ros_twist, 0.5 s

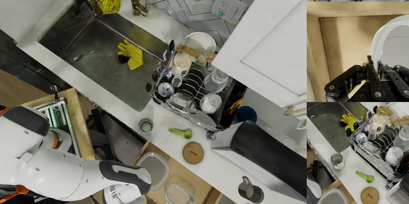R 362 -354 151, 17 15 -97, 82 53 22, 10. Camera 473 -203 1171, 8 22 -97, 94 -34 0

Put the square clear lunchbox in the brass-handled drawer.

twist: {linear: {x: 0.002, y: 0.005, z: -0.080}, angular: {x: 0.00, y: 0.00, z: 0.01}}
gripper: {position: 0.000}
